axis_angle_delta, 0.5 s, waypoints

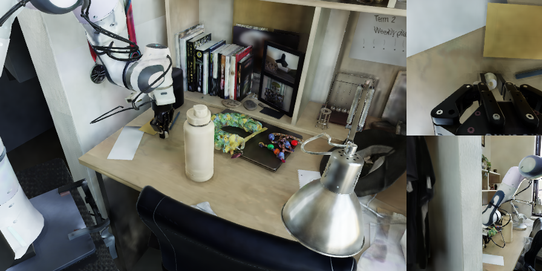R 541 184 17, -1 0 -100, 87 49 -1, 25. Camera 124 -683 683, 46 67 -58, 82 -57 0

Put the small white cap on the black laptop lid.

position: 0.0 -0.1 2.8; rotation: -0.06 -0.92 0.38 0.4; gripper: 0.0
